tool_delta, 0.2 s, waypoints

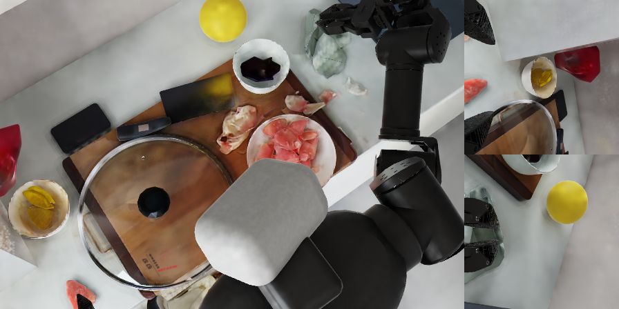R 215 1204 776, -69 63 34, 44 0 90, 15. L -343 1134 109, -28 56 78, 95 4 31, 92. Camera 1284, 0 94 34, 100 0 0

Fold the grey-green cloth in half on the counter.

R490502491498505502485
